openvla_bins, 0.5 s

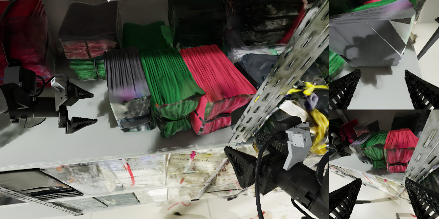R 175 76 398, -45 -41 79, 89 -25 38, 93. L -228 -5 574, 83 1 56, 29 86 -43, 93. Camera 574, 1 -58 -82

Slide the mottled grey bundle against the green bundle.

128 128 128 128 128 128 254 102 141 53 141 84 102 255
